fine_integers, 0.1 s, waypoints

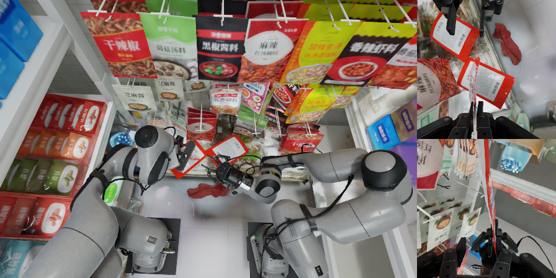R 306 39 378, 37 89 27, -86 44 -27, 45. L 327 161 411, 27 -13 -95, -87 40 -30, 6. Camera -37 23 1277, 45 1 -89, 4 -100 1
30577,3936,37772,-8927,9918,7582,4528,32681,16065,41097,-15969,24909,-3823,589

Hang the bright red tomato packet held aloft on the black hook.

29451,6891,37772,-8806,10192,7559,4462,32681,16051,41100,-16020,24868,-3773,0
